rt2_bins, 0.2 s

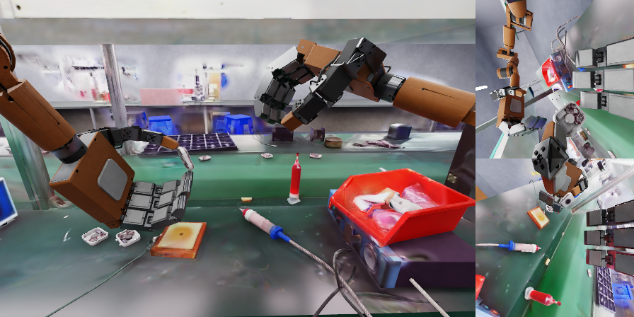R 513 -90 280, -23 47 -85, -97 -3 25, 69, tips -133 -46 136, -172 -125 132, -147 -153 129, -123 -179 116. L 505 126 198, 3 -93 36, -35 -35 -87, 45, tips -132 57 131, -148 119 126, -113 136 127, -89 161 116. Base. Camera 72 1 364, 94 0 -35, 0 -100 0

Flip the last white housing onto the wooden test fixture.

0 128 128 128 128 128 128 102 128 128 128 128 128 128 128 128 128 128 128 128 109 120 138 114 141 126 162 128 128 128 128 128 128 128 128 128 128 128 128 128 128 128
